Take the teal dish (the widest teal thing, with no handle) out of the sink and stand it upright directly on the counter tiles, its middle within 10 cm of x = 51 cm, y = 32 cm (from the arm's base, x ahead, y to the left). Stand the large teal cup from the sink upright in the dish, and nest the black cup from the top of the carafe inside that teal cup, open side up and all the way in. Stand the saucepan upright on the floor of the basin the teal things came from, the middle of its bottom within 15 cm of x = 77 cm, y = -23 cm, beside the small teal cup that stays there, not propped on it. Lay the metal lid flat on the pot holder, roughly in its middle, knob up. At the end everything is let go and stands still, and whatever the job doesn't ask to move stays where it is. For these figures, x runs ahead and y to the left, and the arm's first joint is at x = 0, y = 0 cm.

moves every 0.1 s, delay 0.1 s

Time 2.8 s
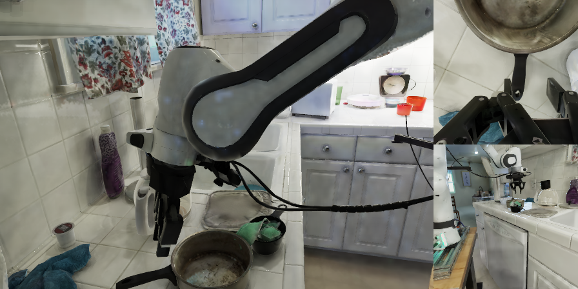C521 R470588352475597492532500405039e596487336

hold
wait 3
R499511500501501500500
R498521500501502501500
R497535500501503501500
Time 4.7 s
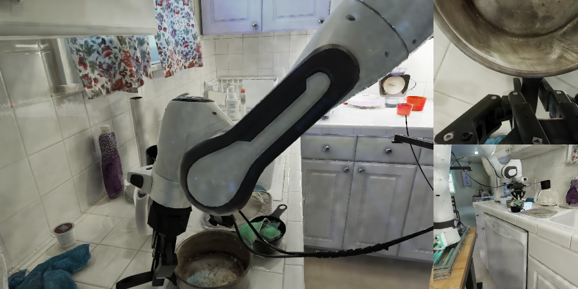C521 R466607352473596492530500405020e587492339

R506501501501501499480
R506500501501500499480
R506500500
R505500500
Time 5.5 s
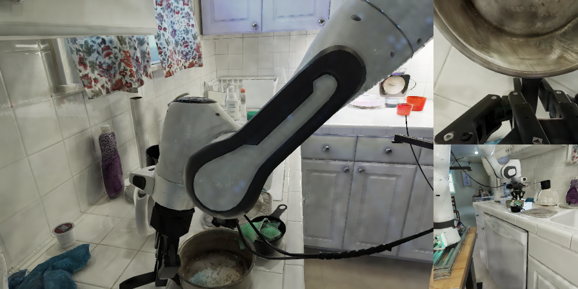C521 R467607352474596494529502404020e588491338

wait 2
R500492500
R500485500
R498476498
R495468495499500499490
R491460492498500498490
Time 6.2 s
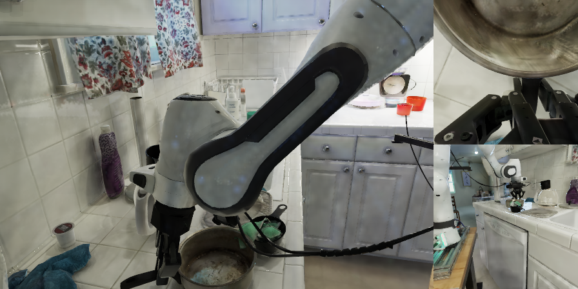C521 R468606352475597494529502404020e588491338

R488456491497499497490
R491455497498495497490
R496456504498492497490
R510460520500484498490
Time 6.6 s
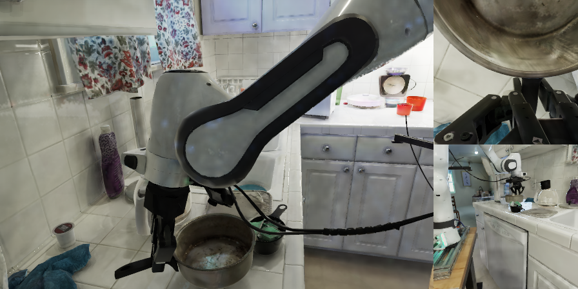C521 R468595350478597492531499405020e592489337

R522462535501478498490
R533467551501472500490
R539471559500469501490
R540480562498466502490
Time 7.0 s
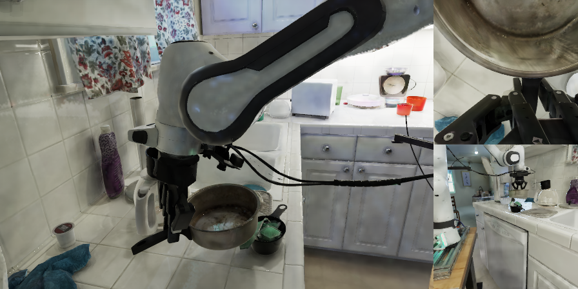C521 R475587361483598492550501413020e596487337

R540489561497465502490
R537500557496466502490
R533508554496466503490
R525512545495471503490
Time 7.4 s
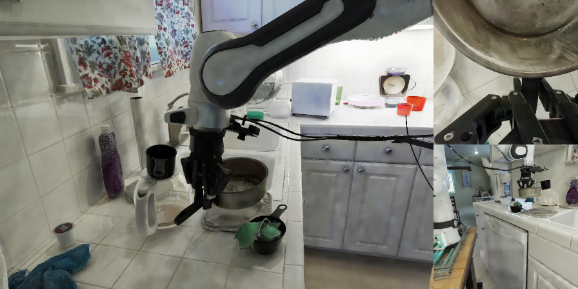C521 R490586383489598487575500434020e600486341

R517516537495475504490
R506517524495481504490
R498516514496486504490
R492508505496491504490
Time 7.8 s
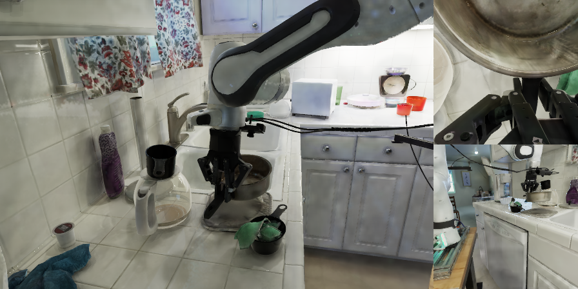C521 R499591395492598483588499453020e600487344

R488501501497495504490
R486496500497497504490
R486494500498498504490
R486494500498498504490
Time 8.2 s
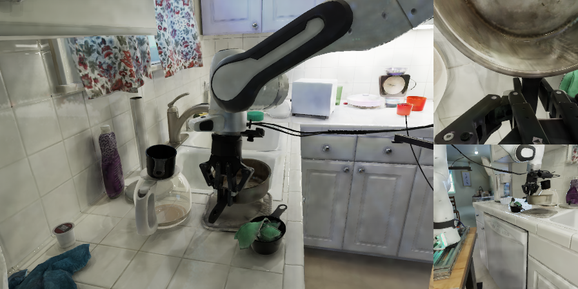C521 R500594396493598481590498456020e599488346

R486494500498498504490
R487494501498498504490
R490496501499499503490
R494499501
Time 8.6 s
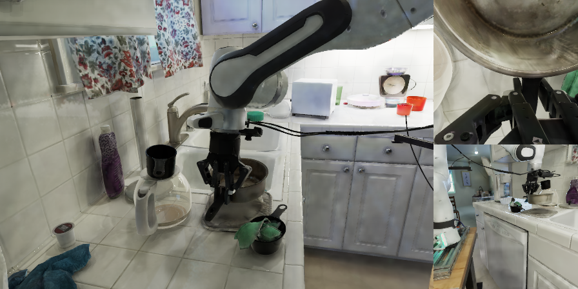C521 R498593396491598480591500458020e598488346

R497501501
R499502501
hold
hold
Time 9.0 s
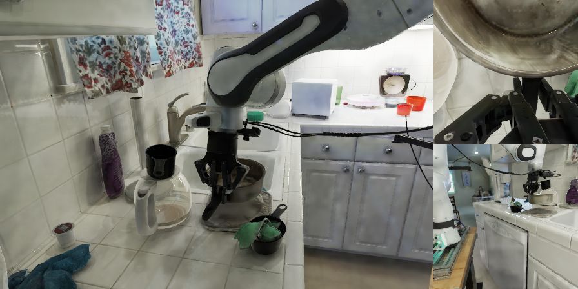C521 R497593396490597479591501458020e598488346

hold
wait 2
R500509500497500501490
R500520499493500503490
R501527500494500503490
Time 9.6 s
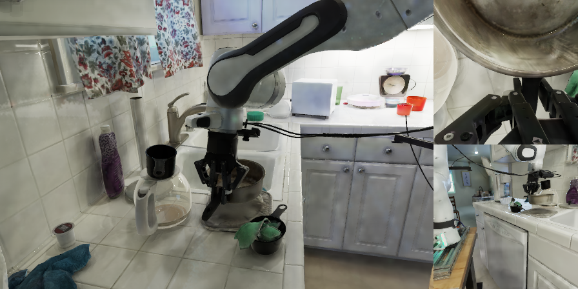C521 R496593396489597478591501458020e597489347

R502532502496500501490
R502530501
R501525499
R501516498
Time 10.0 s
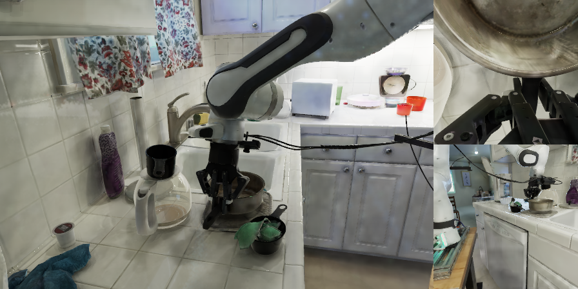C521 R496601396488596473591499458020e594491350

R502509498
R502504498501500501520
R502502498501500501520
R503502498501500501520
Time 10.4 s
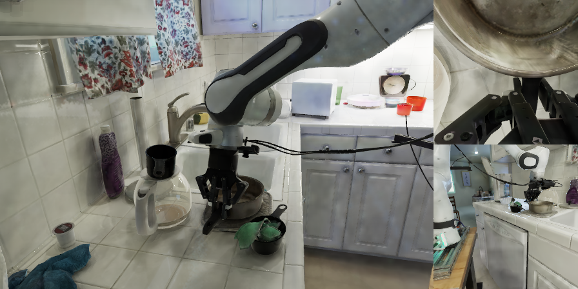C521 R496604396488595473591499458023e593491351

R503502497501500501513
R504502497
R505502497
R504500497
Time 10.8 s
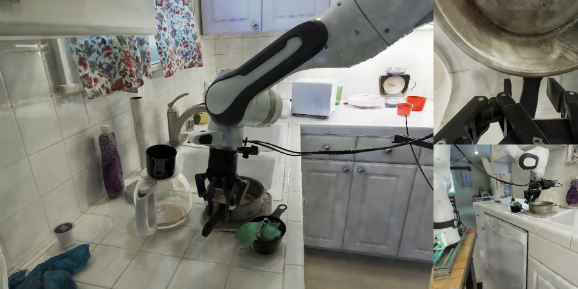C521 R496604397487596473591500458040e593491351

R503499498
R502498498
R500499499
hold
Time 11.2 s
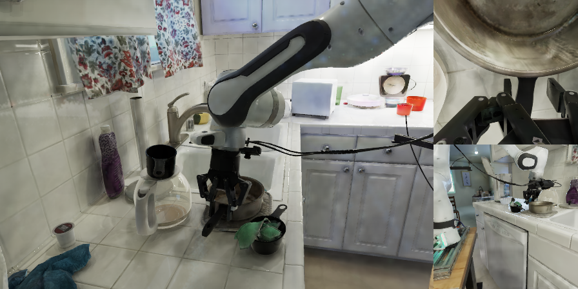C521 R497604396487596474591501458040e594491350

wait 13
R501493504
R502485506500501500500
R503473513500503499500
R505464517501505499500
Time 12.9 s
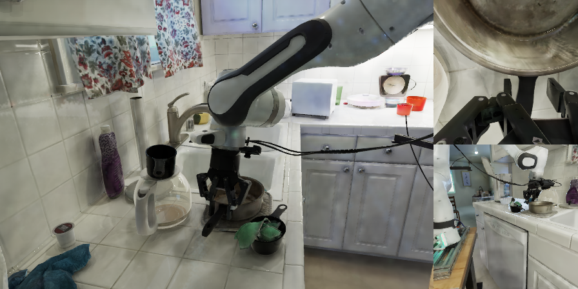C521 R497603397486596474591501458040e594491350

R507456529501512498500
R510452539502518497500
R513459556504527494500
R515468568505533492500
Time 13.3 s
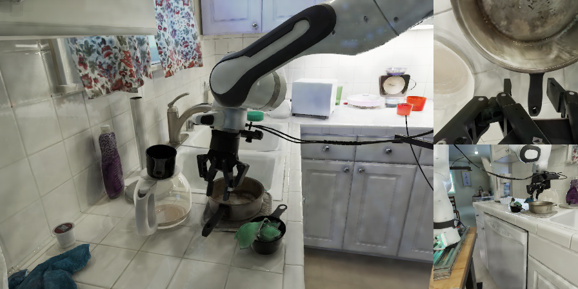C521 R496593406482596478585504447040e596490350

R518482577504538491500
R518494582503539490500
R518508586503540490500
R518517588502540489500
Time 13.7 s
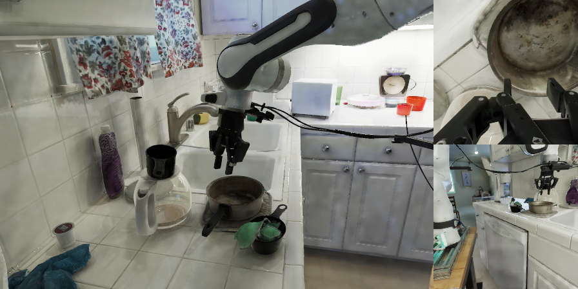C521 R500586428480597489560503420040e596491353

R516527587502540490495
R515534586503541490495
R514542582503541490495
R513548579503542490500
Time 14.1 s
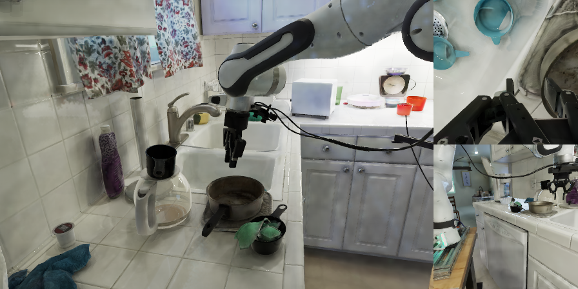C521 R506594451485599497523501403035e589498363

R513554576503542490500
R513558574504542490500
R514561572504542490500
R514562571504541490500
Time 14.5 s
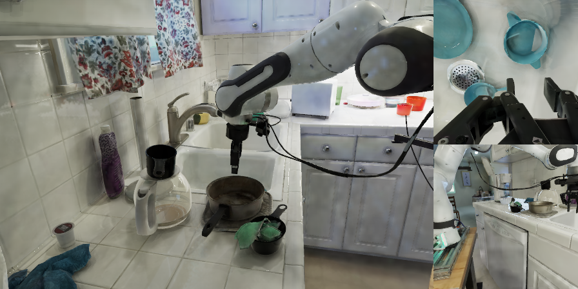C521 R511610471493600503481502402034e580511373

R513561566504537491500
R513560560503534492500
R510554546502526493500
R508547535501520495500
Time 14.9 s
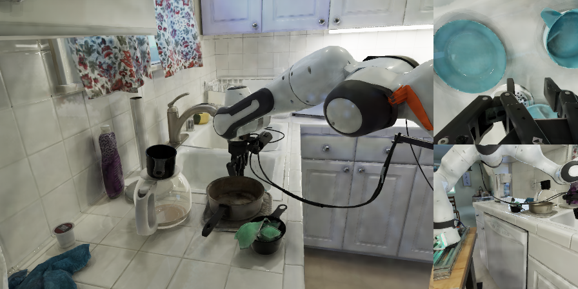C521 R515629488502600508447508415034e574530383

R505534523500513496500
R504523514499508497500
R503511509499505498500
R504503505499504498500
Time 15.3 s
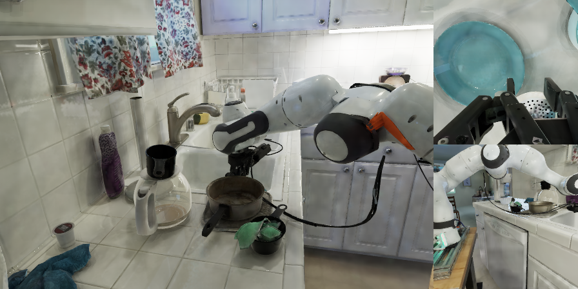C521 R515640494505599509439510422034e572543389

R505499503498504498500
R506497502498504498500
R507498502498504498500
R508499502498503498500
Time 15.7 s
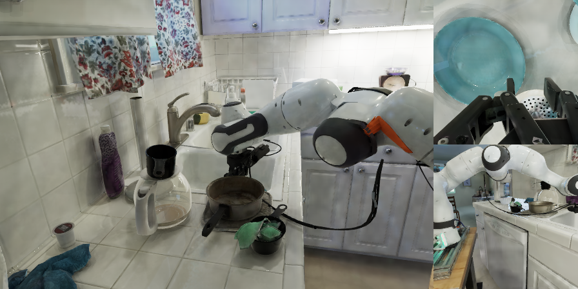C521 R514641495505599509438511422034e572545389

R507500502499503499500
R505501502
R503501501
hold
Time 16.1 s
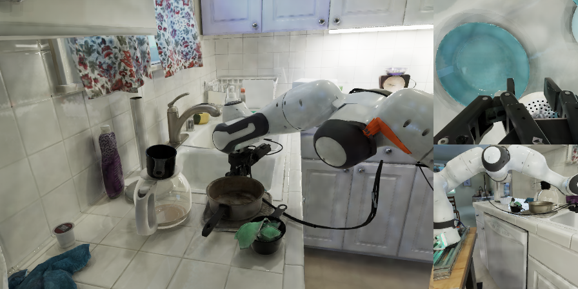C521 R516641496506599508436510424034e572546390

hold
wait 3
R498509500
R497519501
R497531502
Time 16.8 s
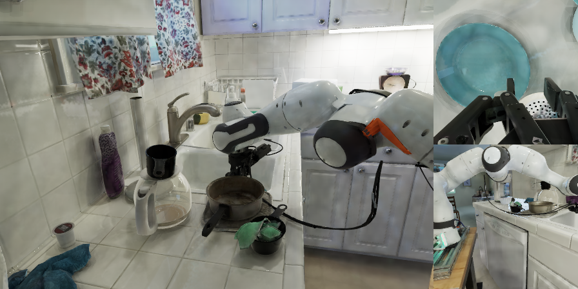C521 R516641496507599508436510424034e572548390

R497539503
R498537505
R498532508
R497524510
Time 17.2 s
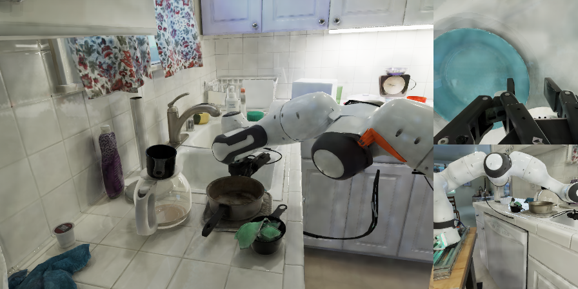C521 R517651494509599506436511424034e572554391

R496518510502499503500
R495511509502499503500
R495506508502500503500
R495502507502500503500
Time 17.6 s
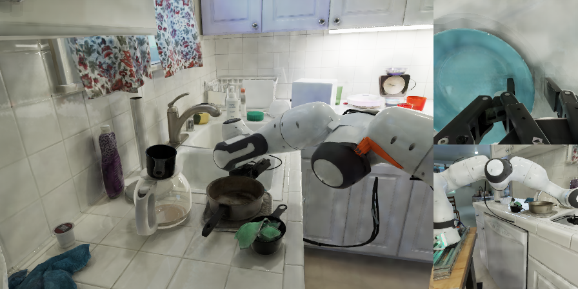C521 R517657495509599506436511424034e573559392

R495501506502500503500
R496501506
R496501505
R497501504501500502466
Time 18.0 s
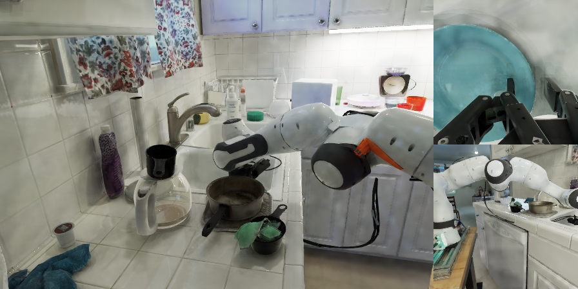C521 R517657496508599507436511424034e573559393

R499501503500500501466
R499501502500499500469
R500501501500499500479
R500501500500499499488
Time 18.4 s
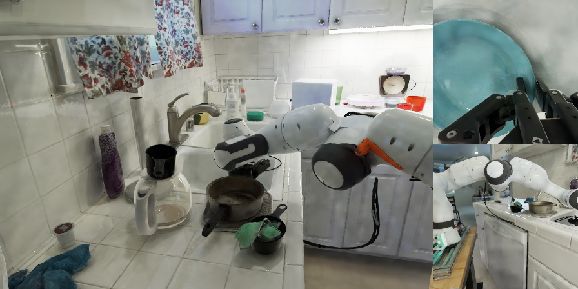C521 R516657497506599508436510424011e573560393

R501503497499500499489
R501504497499500499489
R501504497499500499489
R501503496
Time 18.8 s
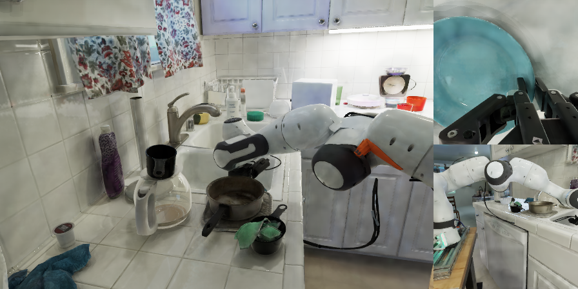C521 R516656498506599509436511424011e573561393

R501503496
R502503497
R502503497
R502503497
R502503497
R502503497
R502503497
R502503497
R502503497
R502503497
R502503497
R502503497
R502503497
R502503497
R502503497
R502503497
R501493496
R500483495
R499469494
R498455493
